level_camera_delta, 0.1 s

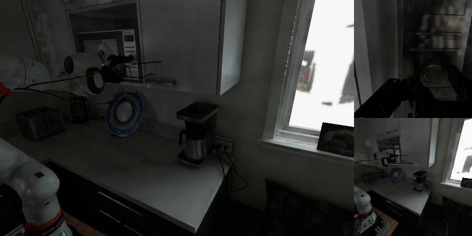R -263 64 1064, 48 0 88, -88 0 48, 44. Camera 710, -1 36 93, 100 2 0

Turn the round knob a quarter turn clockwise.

R500500500500500500459
